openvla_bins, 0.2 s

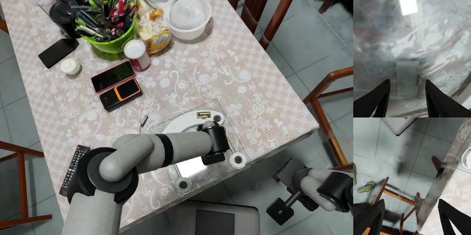R 300 176 623, 11 31 94, -69 -66 30, 66. L 106 100 790, 8 17 98, -24 -95 18, 41. Camera 809, -11 -31 -95

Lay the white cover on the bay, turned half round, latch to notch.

128 128 128 128 128 128 188 129 129 127 127 129 129 94
